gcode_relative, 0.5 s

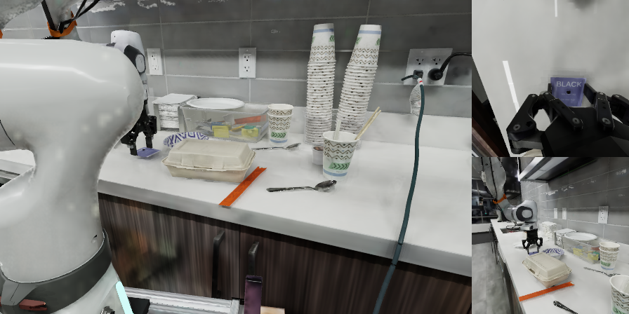R 527 143 19, -1 1 -100, 95 -31 -1, 67. Camera -250 -262 332, 92 12 -38, 12 -99 0

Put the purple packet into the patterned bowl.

G91 G1 X47.1 Y-73.9 Z37.1 A0.0 B-0.1 C-0.2 S27.2
